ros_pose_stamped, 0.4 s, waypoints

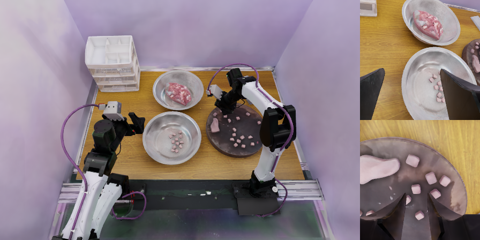R 385 -192 96, 14 36 -92, 96 -29 3, 32. L 250 236 247, 94 -25 -25, -17 -94 30, 86. Camera -169 45 965, 50 -1 -87, -1 -100 0
right_pose: {position: {x: 0.3852, y: -0.1920, z: 0.0964}, orientation: {x: -0.785, y: -0.587, z: -0.167, w: 0.104}}
right_gripper: {position: 0.0315}
left_pose: {position: {x: 0.2505, y: 0.2358, z: 0.2474}, orientation: {x: 0.790, y: 0.022, z: 0.587, w: 0.174}}
left_gripper: {position: 0.0856}

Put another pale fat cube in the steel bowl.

right_pose: {position: {x: 0.3815, y: -0.2033, z: 0.0725}, orientation: {x: -0.770, y: -0.603, z: -0.160, w: 0.135}}
right_gripper: {position: 0.0313}
left_pose: {position: {x: 0.2505, y: 0.2356, z: 0.2477}, orientation: {x: 0.790, y: 0.021, z: 0.587, w: 0.175}}
